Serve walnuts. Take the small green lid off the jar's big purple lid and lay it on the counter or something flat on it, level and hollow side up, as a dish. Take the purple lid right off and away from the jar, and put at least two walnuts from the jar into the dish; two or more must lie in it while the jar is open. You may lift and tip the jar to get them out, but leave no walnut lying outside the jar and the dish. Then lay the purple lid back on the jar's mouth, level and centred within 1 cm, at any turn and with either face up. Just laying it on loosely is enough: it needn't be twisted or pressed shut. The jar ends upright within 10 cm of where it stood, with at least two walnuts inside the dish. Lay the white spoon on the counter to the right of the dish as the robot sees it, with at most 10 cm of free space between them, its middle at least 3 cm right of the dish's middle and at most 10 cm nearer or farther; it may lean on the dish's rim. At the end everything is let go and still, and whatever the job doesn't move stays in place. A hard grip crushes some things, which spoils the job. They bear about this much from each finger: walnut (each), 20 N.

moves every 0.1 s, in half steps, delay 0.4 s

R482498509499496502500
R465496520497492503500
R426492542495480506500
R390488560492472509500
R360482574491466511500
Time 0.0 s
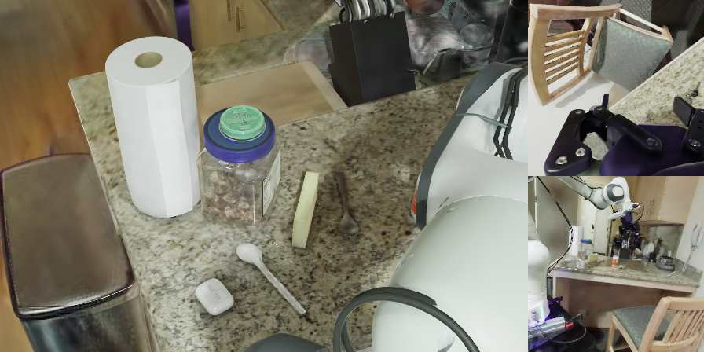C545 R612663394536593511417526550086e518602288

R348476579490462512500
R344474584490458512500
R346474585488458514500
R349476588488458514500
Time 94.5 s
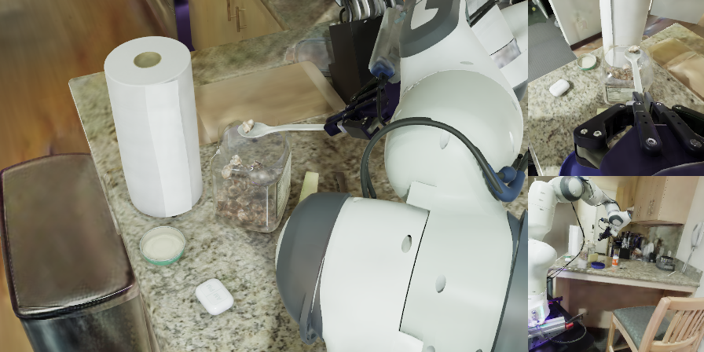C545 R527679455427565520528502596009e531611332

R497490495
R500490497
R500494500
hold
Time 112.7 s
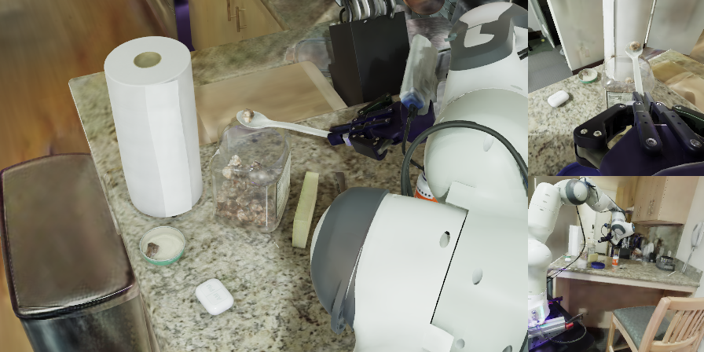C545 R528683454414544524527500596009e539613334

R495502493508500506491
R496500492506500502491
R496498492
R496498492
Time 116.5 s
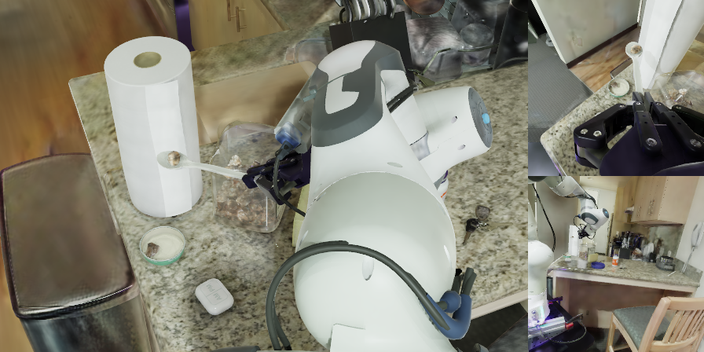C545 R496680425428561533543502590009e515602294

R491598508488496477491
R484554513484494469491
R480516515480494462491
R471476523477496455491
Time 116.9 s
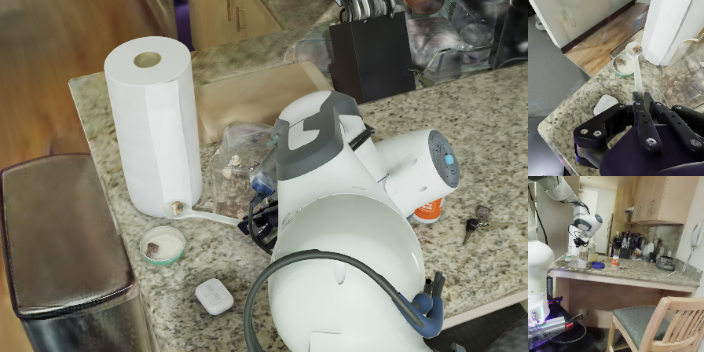C545 R495698420436570532547503588009e513602293

R464450530476498451491
R463442532474500450491
R464438530474502450491
R464438530472502453491
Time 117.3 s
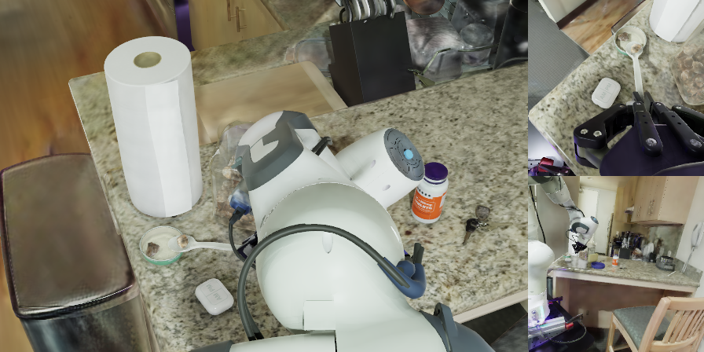C545 R494708419448582524546503589009e513602298

R466438534470502452491
R469444537471502457491
R471450541472502461491
R479462540476504472491
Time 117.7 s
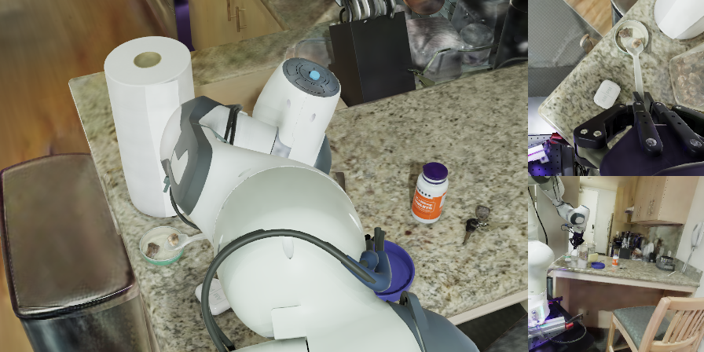C545 R488701422473595514546500589009e511603299

R486470538481504479491
R496482530486504488491
R501488524491502495491
R503492515493502496491
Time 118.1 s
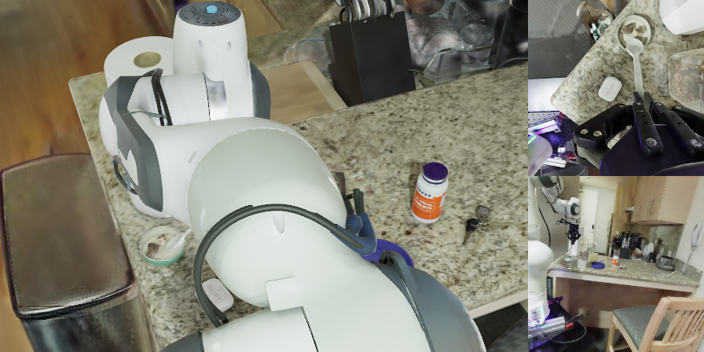C545 R482693423497600503546499589009e511603306

R504492511494500498491
R504490508
R504490508
R504492508
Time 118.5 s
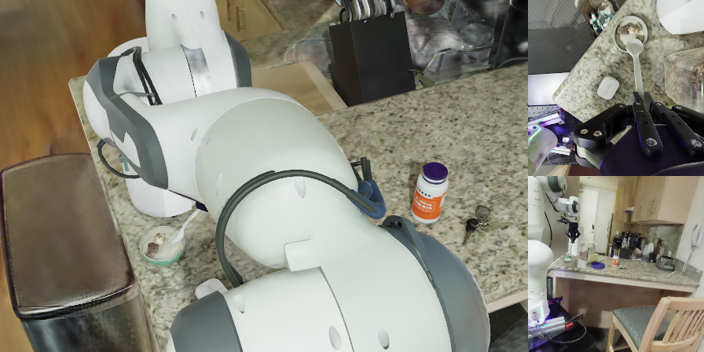C545 R481691426502600498547500588009e513604314

R502496507
R499500504
hold
hold
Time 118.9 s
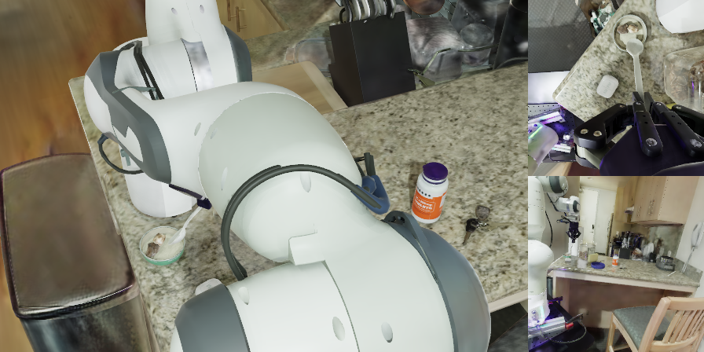C545 R481690427503600497547501588009e514604315

hold
hold
R503498497
R504498498
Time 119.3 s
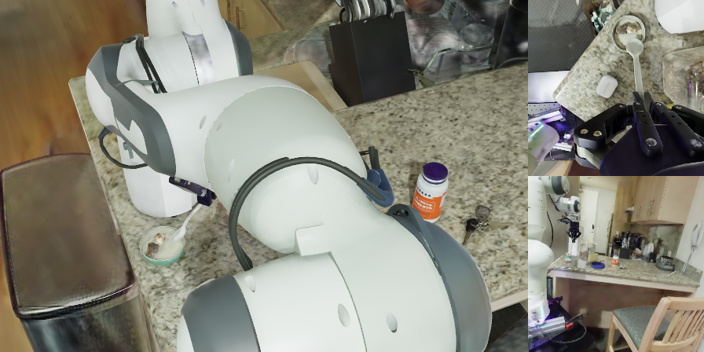C545 R481690428503600496547502588009e515605317

R504498498
R504498498
R504498498
R507480498
R510462501
R532466490510504513491
R552478481521508528491
R576520465534512549491
R598558451547516560491
R607592441554522566491
R608612433557526566491
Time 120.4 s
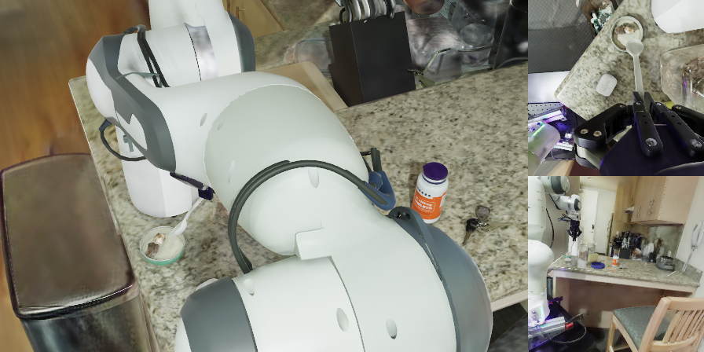C545 R482687428500600497548503588009e514604315

R592620436557526563491
R565592447542520540491
R554592457540520539491
R536586473538518539491
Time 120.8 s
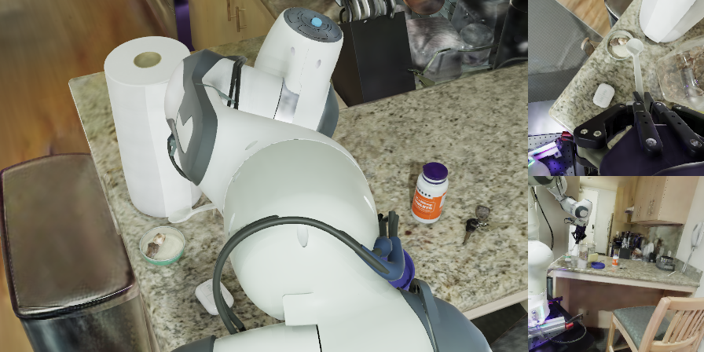C545 R492693426466593516553505584009e512602300

R532592480538518542491
R531594484527514527491
R522588490514510514491
R511572496506506505491
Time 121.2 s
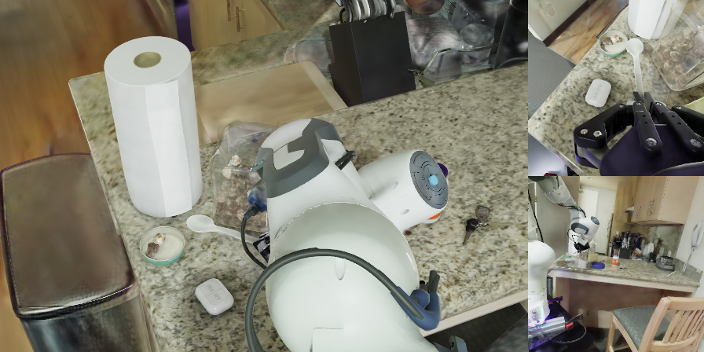C545 R501707419444573539561504579009e515602294

R503560500
R503542500
R507528501
R509516502
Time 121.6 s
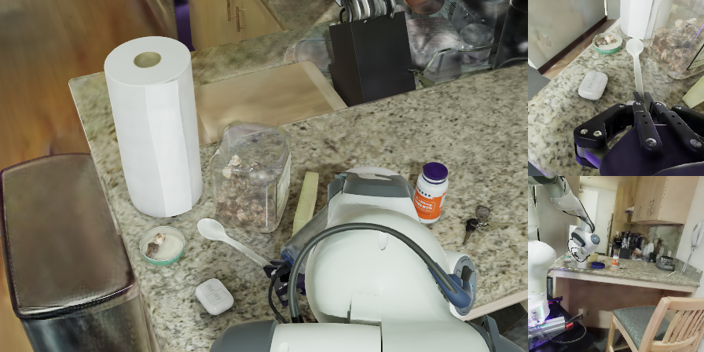C545 R504718417437557552565504576009e519602300

R510510503
R510510503
R509510502
R509510502
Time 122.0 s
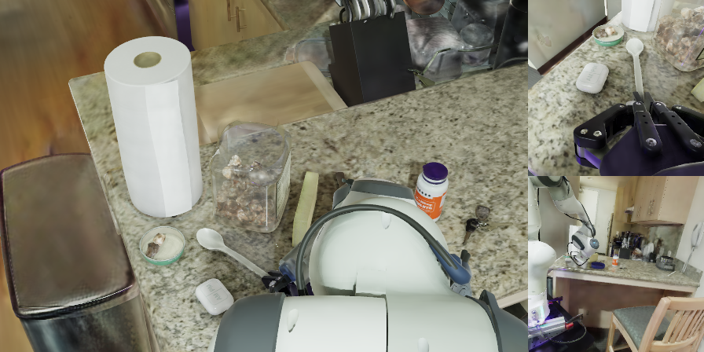C545 R504724417436557552565504576009e520602304

R506510499
R503508500
R503504500
hold
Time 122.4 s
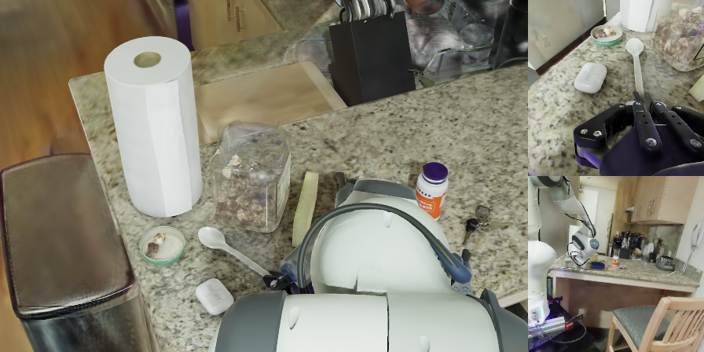C545 R504724417437556553566503575009e520602305

hold
hold
R503500500500500497519
R501500498500500500519
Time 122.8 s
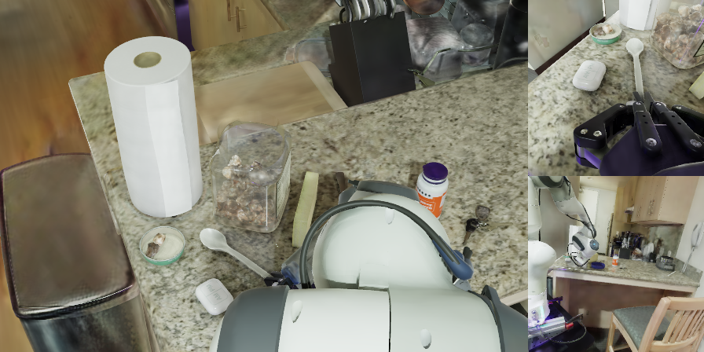C545 R504725417437556553566503575009e521602306

R500500500500500500519
R498498499500500500509
R503478497
R506460492
R526432485495494491500
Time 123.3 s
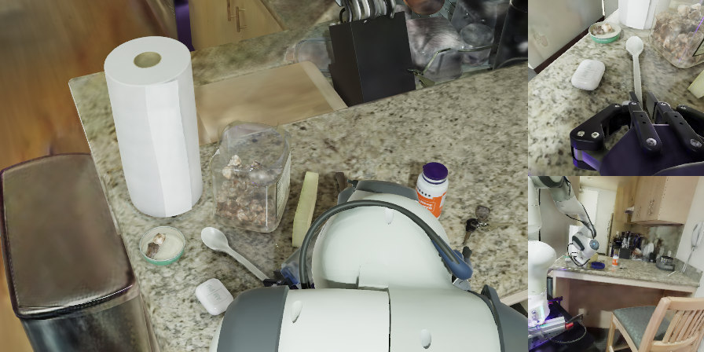C545 R505725417437557553566503575023e521602306

R543408476490488481500
R570418472481480461500
R591440469474472444500
R605468468467468433500
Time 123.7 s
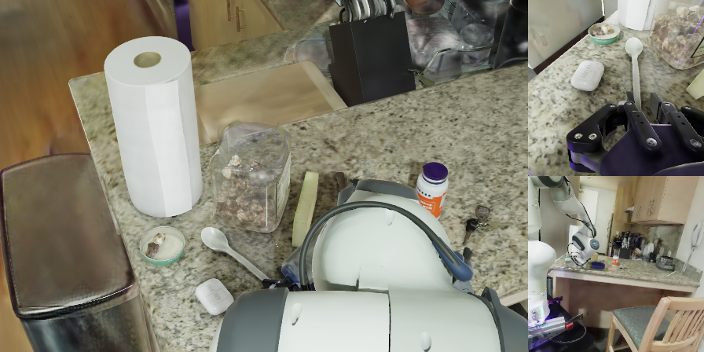C545 R505724417437557553566502575027e521602305

R608490470464466428500
R607500472462464427500
R606504473461464428500
R597506477461468434500
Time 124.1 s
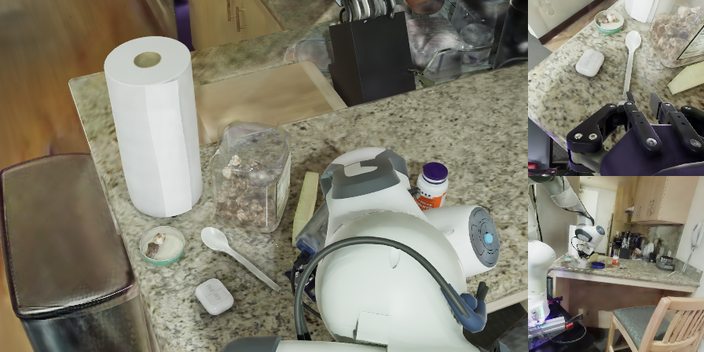C545 R516714414446574539555496584027e518602295

R590506479463472441500
R572508482469480456500
R558506483474486465500
R540506486481492479500
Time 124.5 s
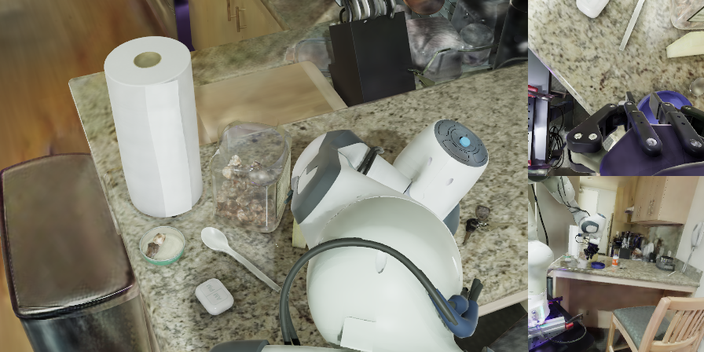C545 R532713411474595518535491593027e516602295

R526504488486498488500
R516502487490502494500
R513502487490502497500
R512502486490502497500
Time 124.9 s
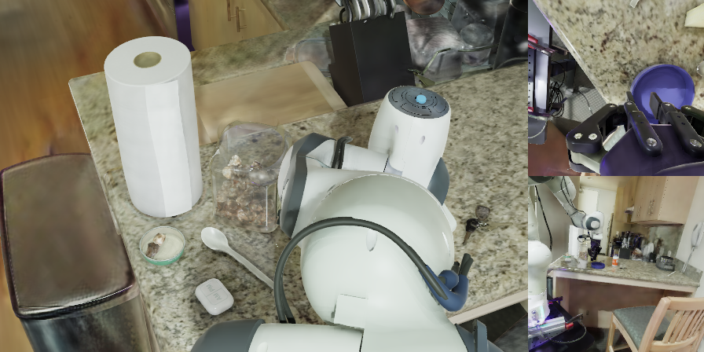C545 R542713410496600505521496598027e516602299

R512502486490504497500
R508502491494504498500
R505502494
hold
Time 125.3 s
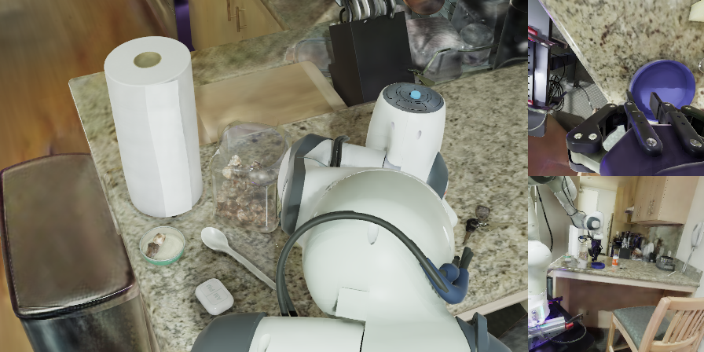C545 R543713410499600503519497598027e516602300

hold
hold
hold
hold
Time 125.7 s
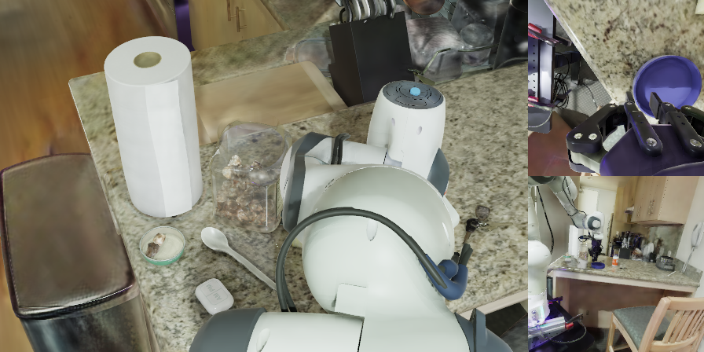C545 R544714408500600500521500598027e516602301

R499514502
R497530500
R499550502
R500564503
R502566501
R503560500
R501540498
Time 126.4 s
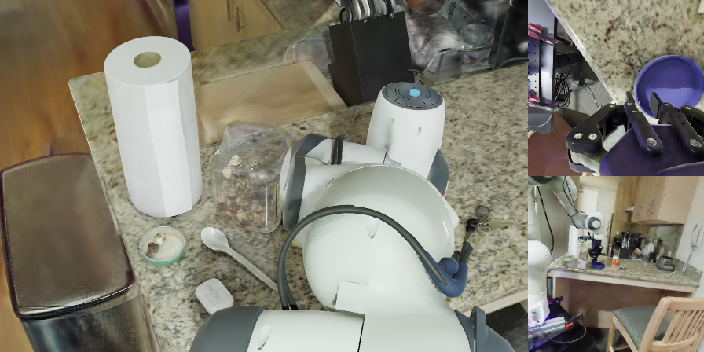C545 R544715408499600499521501598027e516602302

R501524498
R501512498
R503506500
R501506498
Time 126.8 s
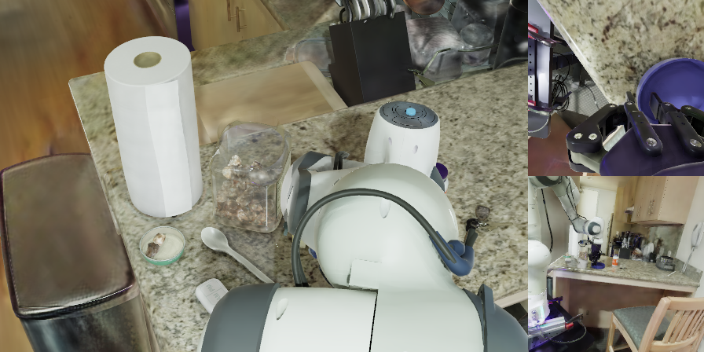C545 R544723408499600498521502598027e519602306

R501506498
R501506496
R501502496
R501500496
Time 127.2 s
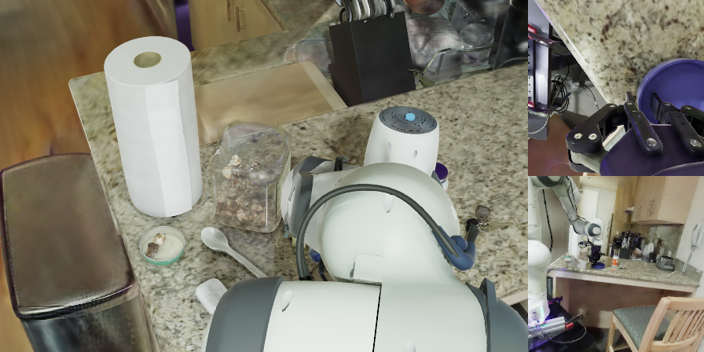C545 R544725409499600499521502598027e519603307

R501496496
R500494497
R501494498
R501496498
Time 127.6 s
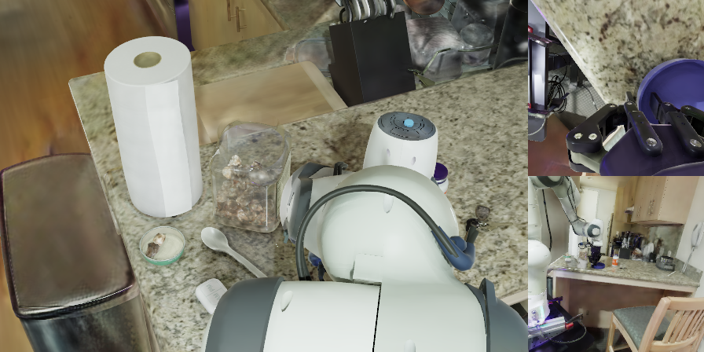C545 R544726409499600500521500598027e519603307

hold
hold
hold
hold
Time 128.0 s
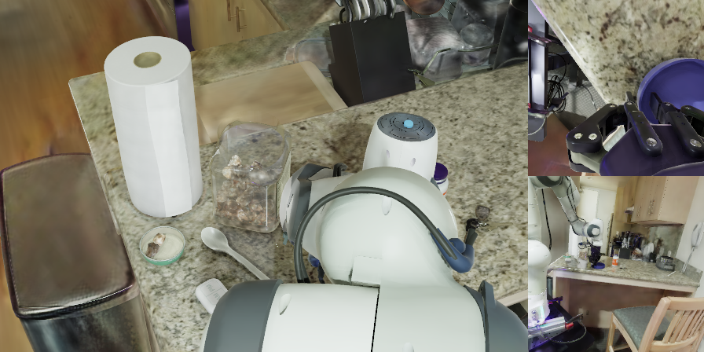C545 R544725409500600501521499598027e519602306

hold
R500500500498500499472
R500500500498500499472
R500500500499500502476
R497500500499500502486
R497500500499500502495
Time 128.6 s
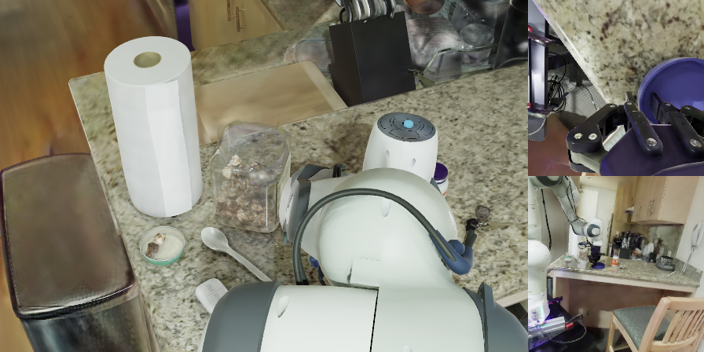C545 R544725408500600501521499598026e519602306

hold
hold
hold
hold
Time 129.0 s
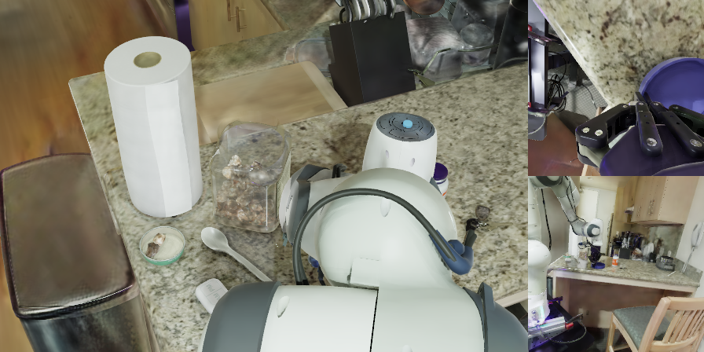C545 R545725408500600501521499598003e519602306

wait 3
R496478505
R495456506
R490408512
R484370516
R468342528503494500497
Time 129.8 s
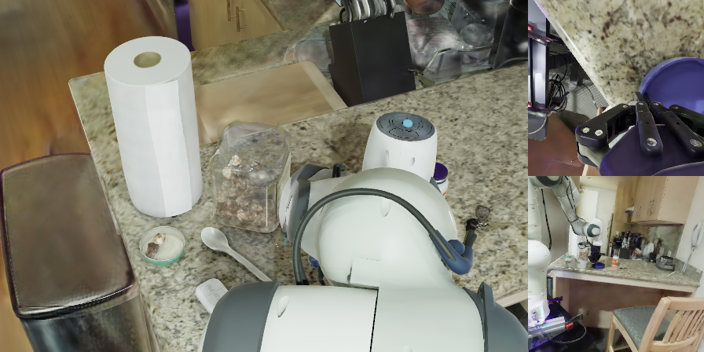C545 R544725408500600500521500598003e519602306

R455332538504488501497
R438338550504484501497
R429348560503480503497
R421360570502478501497
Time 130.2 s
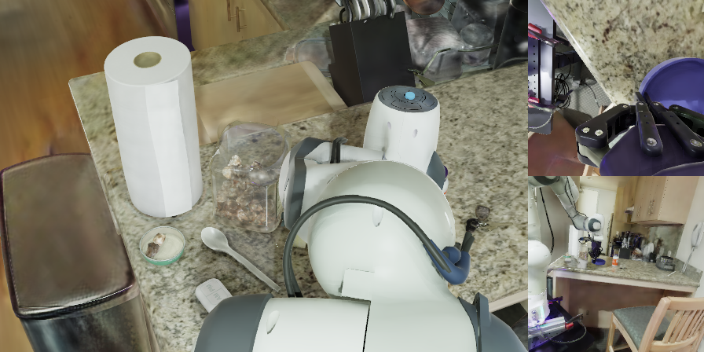C545 R544714409500600498521502598003e517602303

R419368578500476503497
R406402596500474503497
R398432613499472504497
R389474626497472503497
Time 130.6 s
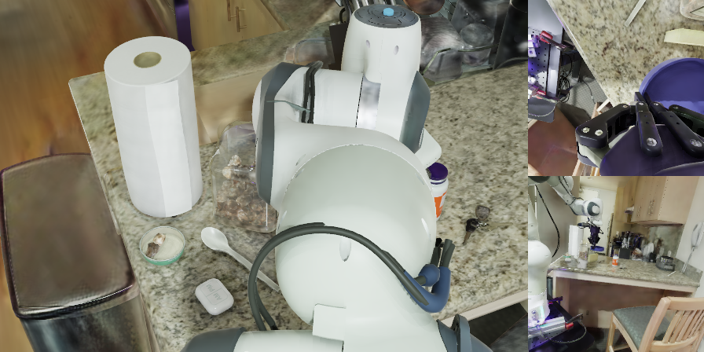C545 R535689415501600500514500599003e514602299

R387504635496474502497
R397522630497478500497
R406530622497482500497
R437540594497488500497
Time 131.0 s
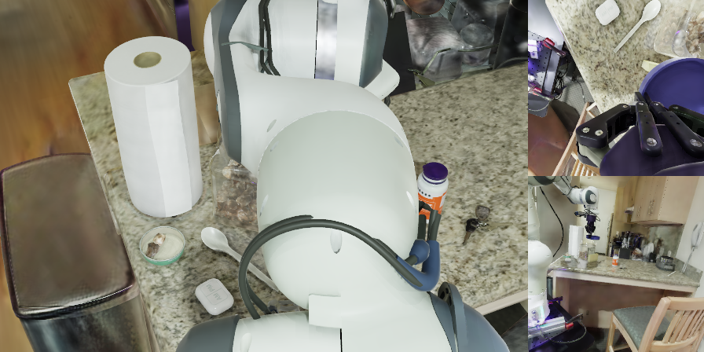C545 R519672425500600502500498600002e515603304

R465548567499494502497
R487548544
R498546530
R501530527
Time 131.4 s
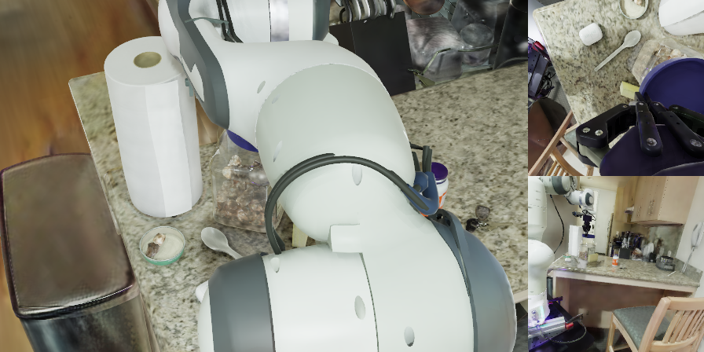C545 R504674439500600501489499599002e518605319

R501518521
R500512518
R500510518505500497497
R500510518505500497497
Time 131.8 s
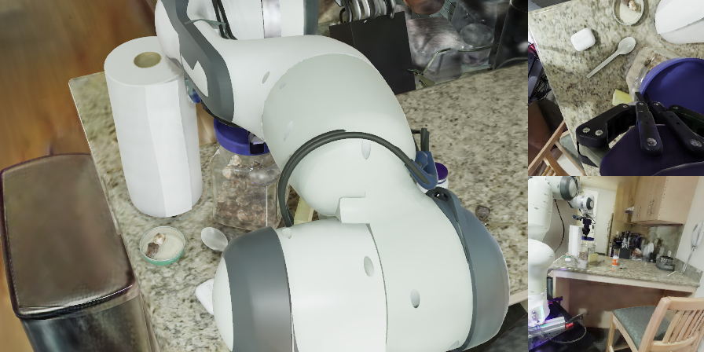C545 R499681445499600498486502599002e520608327

R502510517
R501510514
R502508510
R503506505
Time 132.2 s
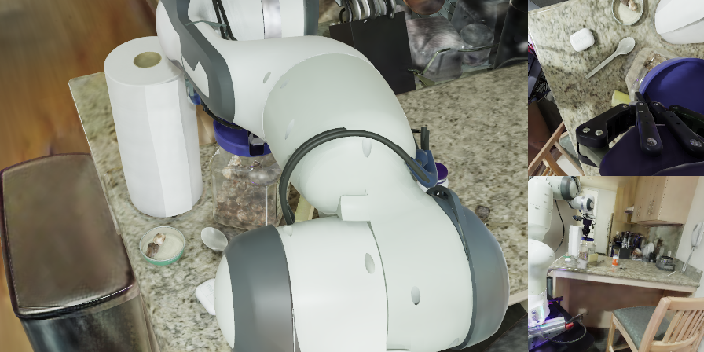C545 R499682445499600498486502599002e521608328

R503502503
hold
hold
hold
